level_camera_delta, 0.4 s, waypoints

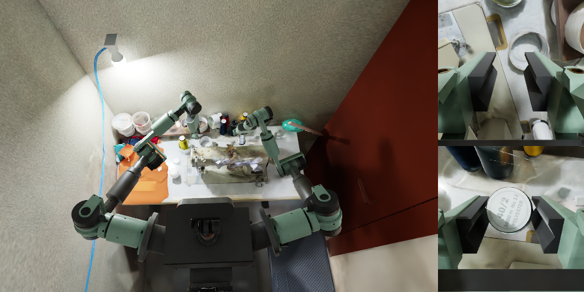R 123 1261 769, -5 93 37, 99 -1 15, 37. L -134 1238 742, 7 100 -1, 22 -1 98, 25. Camera 1428, -1 88 48, 100 1 0

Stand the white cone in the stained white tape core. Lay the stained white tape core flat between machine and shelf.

R398489485500450500494 L391492521504523511501
